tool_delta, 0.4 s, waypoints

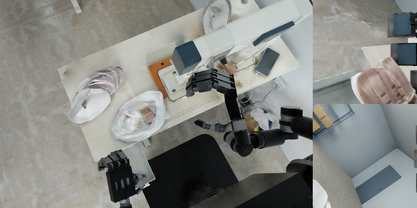R 128 765 205, -94 31 -16, 23 21 -95, 80, tips -112 -54 138, -135 -143 137, -110 -163 136, -85 -182 129. L -179 1156 42, -47 87 17, -67 -48 57, 33, tips -113 61 134, -117 120 117, -81 126 126, -54 139 120. Camera 1211, 0 96 28, 100 0 0

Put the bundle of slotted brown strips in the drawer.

R503498502500500501499t500499500i499499500m500500500r500500500 L493467562500501501499t499500500i500500500m500500500r500500500
